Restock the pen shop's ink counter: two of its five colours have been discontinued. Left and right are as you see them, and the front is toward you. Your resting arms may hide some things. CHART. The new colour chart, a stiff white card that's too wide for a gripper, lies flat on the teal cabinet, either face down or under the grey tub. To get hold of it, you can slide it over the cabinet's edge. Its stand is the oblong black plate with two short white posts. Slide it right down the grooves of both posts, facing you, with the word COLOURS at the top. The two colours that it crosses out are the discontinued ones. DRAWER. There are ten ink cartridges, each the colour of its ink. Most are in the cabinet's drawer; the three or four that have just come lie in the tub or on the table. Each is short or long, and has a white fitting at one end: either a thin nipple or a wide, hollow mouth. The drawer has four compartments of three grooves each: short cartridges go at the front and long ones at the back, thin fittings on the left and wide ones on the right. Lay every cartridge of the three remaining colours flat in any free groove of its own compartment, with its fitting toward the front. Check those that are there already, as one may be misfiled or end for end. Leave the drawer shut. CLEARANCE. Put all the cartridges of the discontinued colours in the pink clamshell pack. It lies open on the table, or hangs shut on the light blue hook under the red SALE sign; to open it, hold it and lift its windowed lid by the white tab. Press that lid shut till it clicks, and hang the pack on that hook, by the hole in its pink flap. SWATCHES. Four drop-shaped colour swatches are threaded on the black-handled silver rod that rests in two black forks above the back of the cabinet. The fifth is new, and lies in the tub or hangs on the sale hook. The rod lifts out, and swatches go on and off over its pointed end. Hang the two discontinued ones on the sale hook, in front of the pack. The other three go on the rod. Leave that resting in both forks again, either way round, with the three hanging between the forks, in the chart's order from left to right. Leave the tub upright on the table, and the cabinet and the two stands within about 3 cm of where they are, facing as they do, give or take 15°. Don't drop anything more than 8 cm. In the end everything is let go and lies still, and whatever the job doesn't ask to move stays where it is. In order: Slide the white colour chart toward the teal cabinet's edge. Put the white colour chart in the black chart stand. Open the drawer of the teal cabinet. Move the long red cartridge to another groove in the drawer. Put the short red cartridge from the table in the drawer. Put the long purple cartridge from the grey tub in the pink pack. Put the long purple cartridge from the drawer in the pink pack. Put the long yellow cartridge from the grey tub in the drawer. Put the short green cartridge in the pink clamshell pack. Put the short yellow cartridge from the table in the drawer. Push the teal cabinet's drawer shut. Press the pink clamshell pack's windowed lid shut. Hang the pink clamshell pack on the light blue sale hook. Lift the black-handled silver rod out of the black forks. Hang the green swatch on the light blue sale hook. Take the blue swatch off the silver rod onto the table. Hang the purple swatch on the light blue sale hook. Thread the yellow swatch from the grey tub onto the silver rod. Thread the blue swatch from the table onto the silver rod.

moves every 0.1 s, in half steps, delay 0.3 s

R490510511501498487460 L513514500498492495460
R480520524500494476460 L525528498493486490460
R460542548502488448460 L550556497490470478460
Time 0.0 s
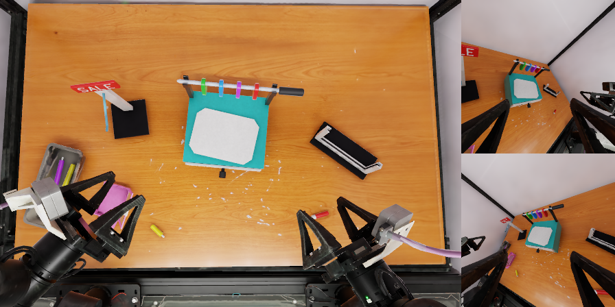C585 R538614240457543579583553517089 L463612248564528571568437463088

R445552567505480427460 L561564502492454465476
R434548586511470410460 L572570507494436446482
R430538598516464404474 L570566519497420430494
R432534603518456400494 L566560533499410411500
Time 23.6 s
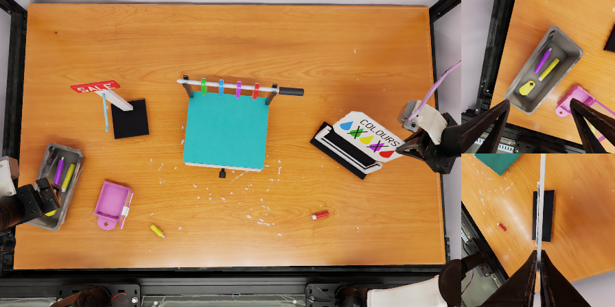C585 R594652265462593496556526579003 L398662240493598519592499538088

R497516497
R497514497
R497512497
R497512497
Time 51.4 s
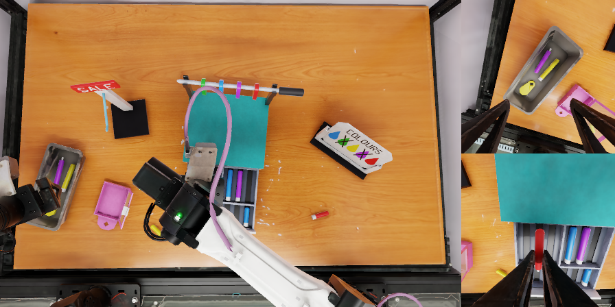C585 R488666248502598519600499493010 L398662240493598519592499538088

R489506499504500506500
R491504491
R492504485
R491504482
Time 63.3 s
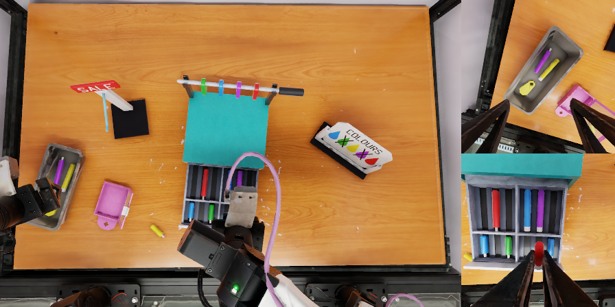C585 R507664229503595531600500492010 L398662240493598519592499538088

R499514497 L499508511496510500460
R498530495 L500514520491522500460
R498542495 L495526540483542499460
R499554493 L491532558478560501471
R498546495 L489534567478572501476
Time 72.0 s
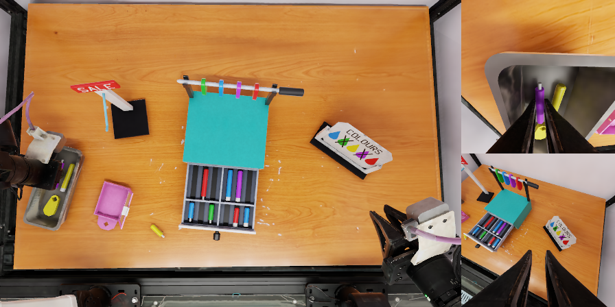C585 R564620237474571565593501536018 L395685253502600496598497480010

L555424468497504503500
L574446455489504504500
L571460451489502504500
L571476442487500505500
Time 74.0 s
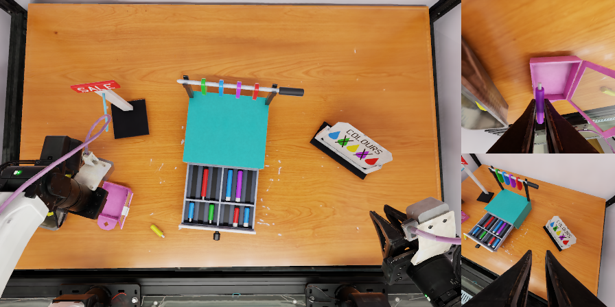C585 R564620237474571565593501536018 L423678234498598478596495471010

L498480504507496508500
L497480505507496508500
L497480505508496506500
L498480504508498506500
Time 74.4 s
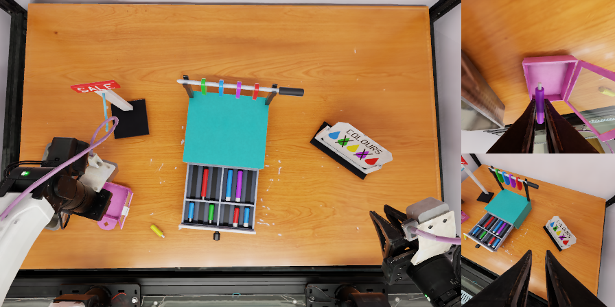C585 R564620237474571565593501536018 L425679233497597477595496471010

L498480504506498505500
L499486502
L499494497
L499498497
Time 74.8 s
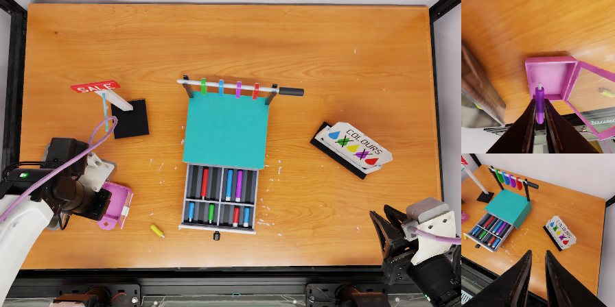C585 R564620237474571565593501536018 L425678234496598480596498472010

L499498497
hold
hold
hold
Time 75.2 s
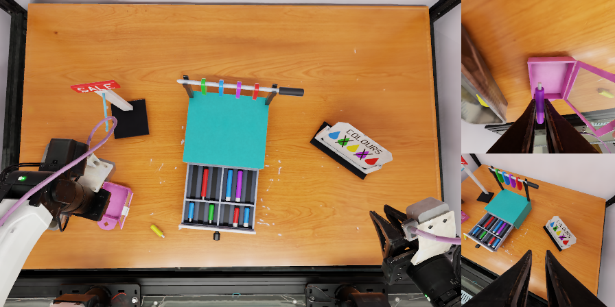C585 R564620237474571565593501536018 L424677234495598481596500472010

hold
L500500504
L500500504
L502510505
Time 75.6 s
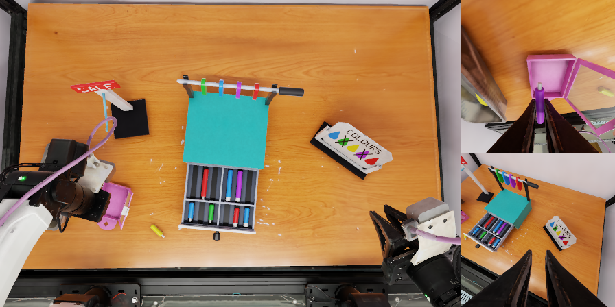C585 R564620237474571565593501536018 L424677233495598480596500472010

L501520507
L502532510
L501544512
L502550510
L502550505
L501540498
L502530496
L504524502
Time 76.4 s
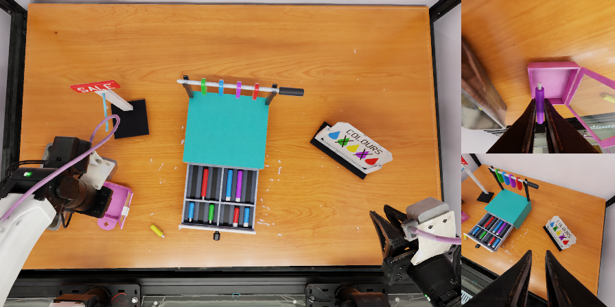C585 R564620237474571565593501536018 L424680235495598481596500472010

L504522506
L506524511
L507520519
L506514520
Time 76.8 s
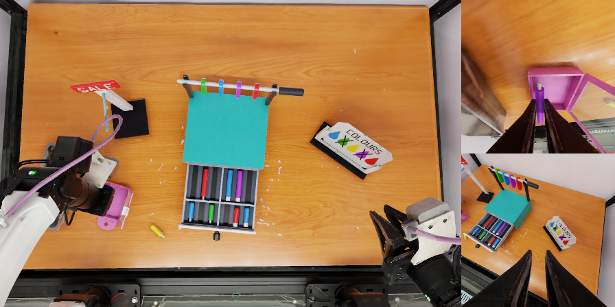C585 R564620237474571565593501536018 L425682236495598481596500472010

L504510520
L503510512
L502510510
L502510510502498501508
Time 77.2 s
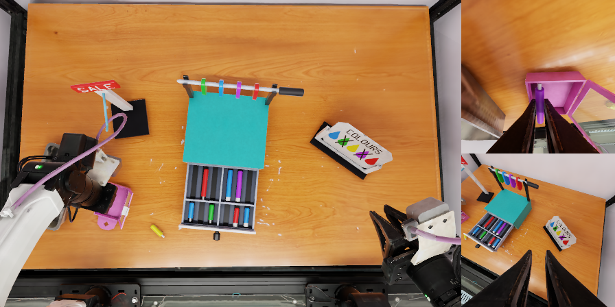C585 R564620237474571565593501536018 L425684237494598479596499472010

L503508508502498501508
L501506507503500499507
L502502505
hold
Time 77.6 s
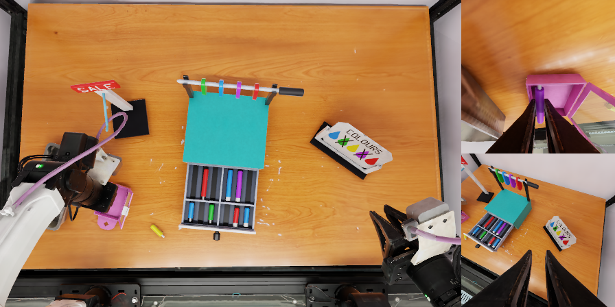C585 R564620237474571565593501536018 L425684237494598479596500472014

hold
hold
hold
L499480497
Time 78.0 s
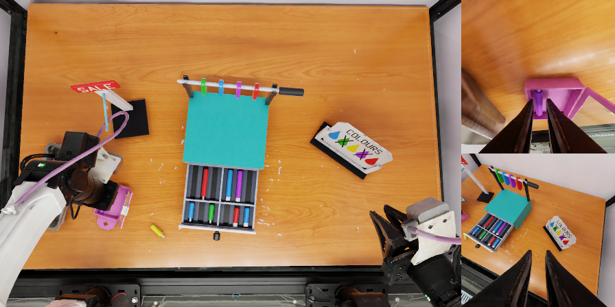C585 R564620237474571565593501536018 L425685239494598481596500472017

L499462497
L503432497
L509408495
L535394492502498501500
L557392487501496503500
L589400480500494504500
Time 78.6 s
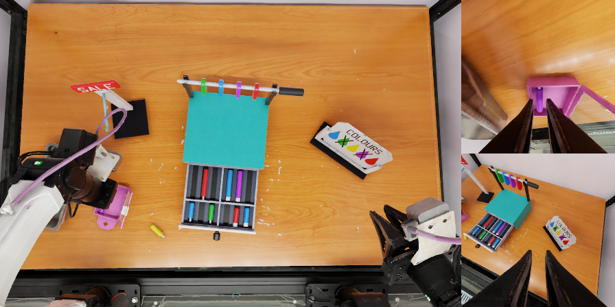C585 R564620237474571565593501536018 L426681240494598481596500472017

L605404478498488504500
L616412479501484503500
L623418482504480502500
L632436482502476501500
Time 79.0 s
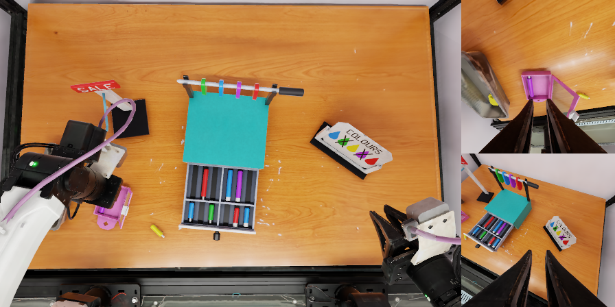C585 R564620237474571565593501536018 L435667243493599487595503470017

L639454485500474500500
L645478488498474499500
L646490490500472500500
L645506492501472498500
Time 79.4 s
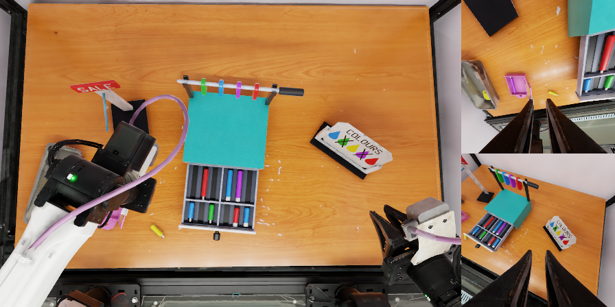C585 R564620237474571565593501536018 L457654244494600495596504472017

L645516497502474496500
L640536497500474496500
L637548500500476496500
L617558499500478496500
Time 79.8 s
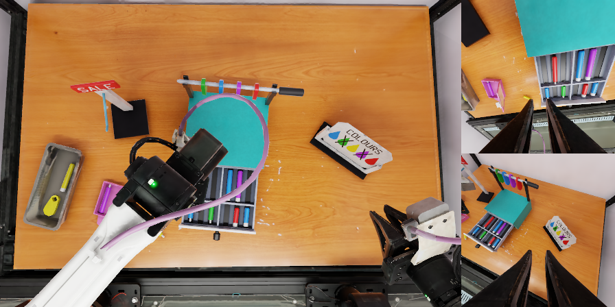C585 R564620237474571565593501536018 L482653245496600498598503479017

L598560502501482494500
L565550502501484494500
L544538505501488494500
L526520506503490495500
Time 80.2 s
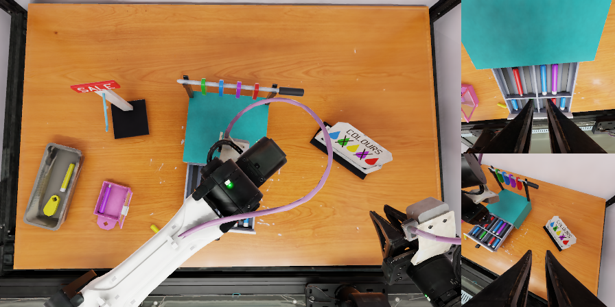C585 R564620237474571565593501536018 L503660245497600499599503485017

L518508504503494495500
L514502502502496496500
L511500501
L509500500
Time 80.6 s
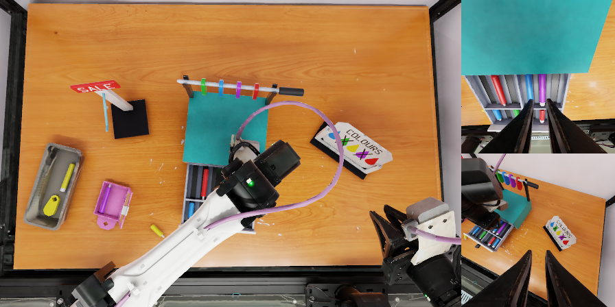C585 R564620237474571565593501536018 L509666245498600499600502490017

L507502499
L503504497
L503504497
hold
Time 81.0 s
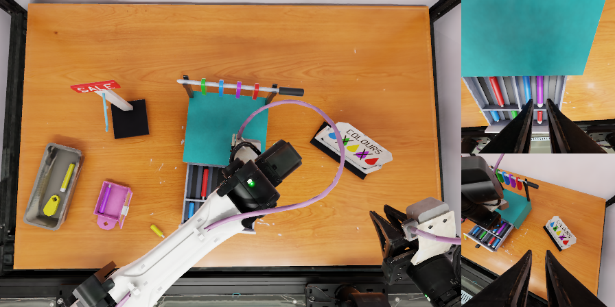C585 R564620237474571565593501536018 L510666246499600500600501492017

hold
hold
hold
hold
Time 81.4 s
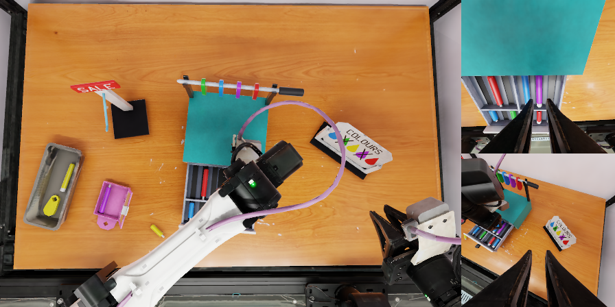C585 R564620237474571565593501536018 L510667246499600500600501492017

L499508497
L499516497501502498500
L497524497
L493530492
L493518492
L494504495
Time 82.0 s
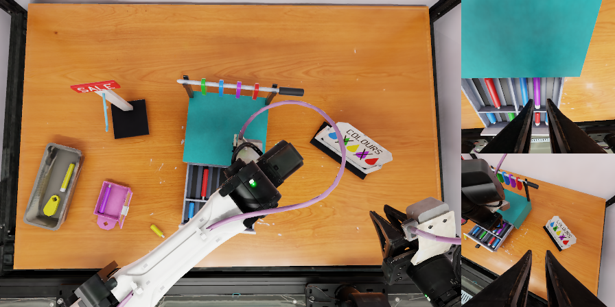C585 R564620237474571565593501536018 L511668246500600500600500492017

L495496496
L494494495
L492494494
L492494494
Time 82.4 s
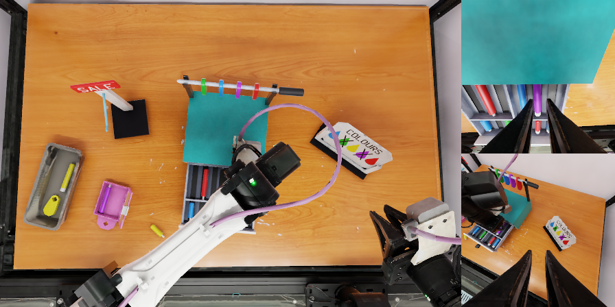C585 R564620237474571565593501536018 L511671246500600500600500492017

L492502494
L495508496
L496514498
L502514501
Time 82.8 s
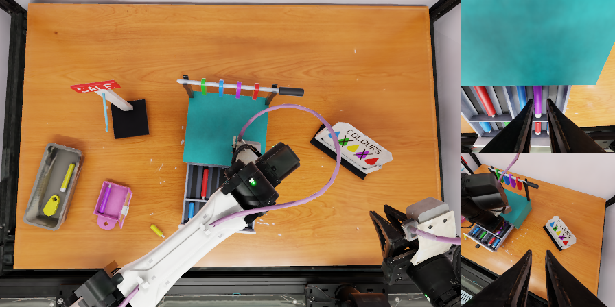C585 R564620237474571565593501536018 L510672245499600499600501492017

L504510502
L504510502
L504510502
L502510501
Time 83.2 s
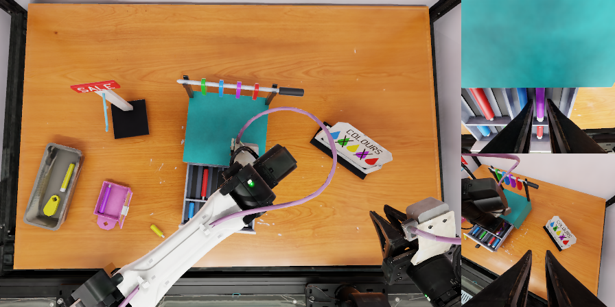C585 R564620237474571565593501536018 L509674245499600499600501492017

L504510502501502498495
L502510501500502500495
L501510503500502500492
L499510502499502502495
L497510503
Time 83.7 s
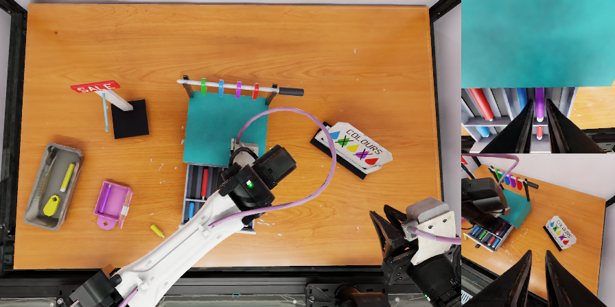C585 R564620237474571565593501536018 L510674245500600500600500492015

L497510503
L497508503
L497508503
L497508503
L497508503
L497486501
L497466501
L491440505
L488414512
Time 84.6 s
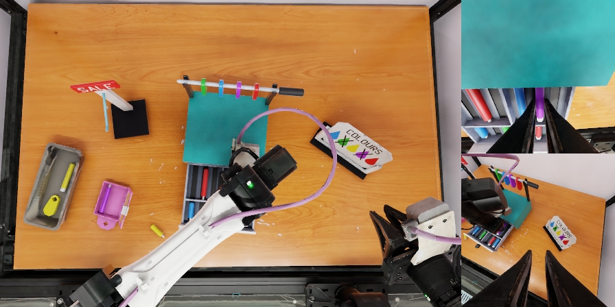C585 R564620237474571565593501536018 L510674245501600500600499491010

L460410519501502498500
L428420526501502498500
L384432532501504498500
L357420542507504494500
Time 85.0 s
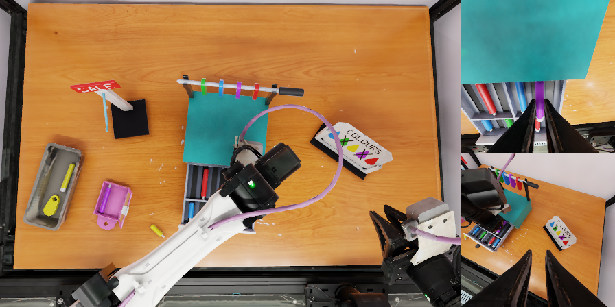C585 R564620237474571565593501536018 L511669246502600501599498489010

L338412546514506489500
L331414545521508488500
L332434525523514489500
L335452509522518490500
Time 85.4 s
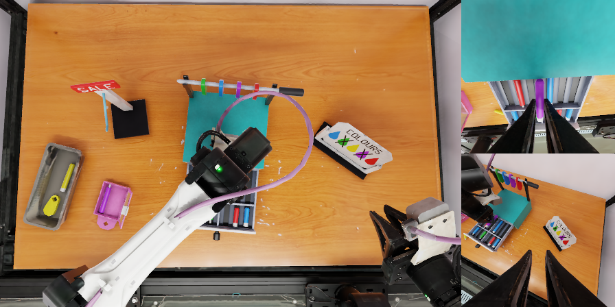C585 R564620237474571565593501536018 L495665249501600495599499488010

L342474488523520493500
L345486479525520494500
L358500465527520495500
L371508460528522497500
